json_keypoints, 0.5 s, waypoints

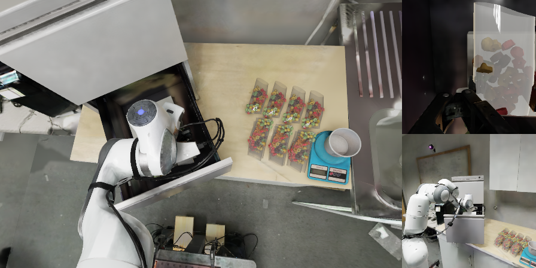R 601 -26 161, 0 -2 -100, -38 92 -2, 60. Camera 438 -208 952, 24 12 -96, 3 -99 -11
{"arm": {"points": [601.1, -23.7, 280.6, 616.6, -63.4, 161.4, 586.1, 10.9, 159.8]}}

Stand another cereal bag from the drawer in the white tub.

{"arm": {"points": [597.6, -20.9, 314.4, 612.5, -58.0, 194.4, 581.3, 16.1, 194.5]}}
